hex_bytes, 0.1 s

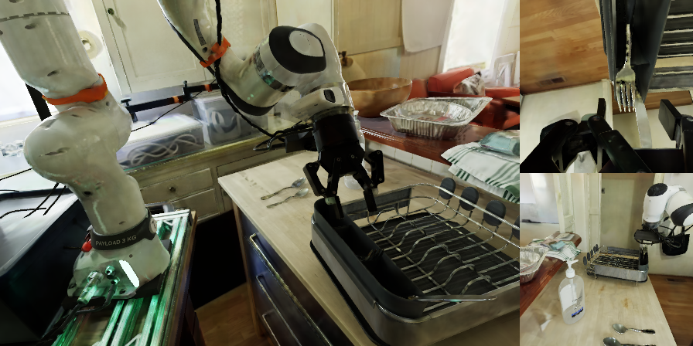R 132 282 404, 11 80 -58, 99 -1 16, 55. Camera 509, -5 43 90, 99 11 0

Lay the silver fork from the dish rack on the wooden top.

7F28048078087F28065FB
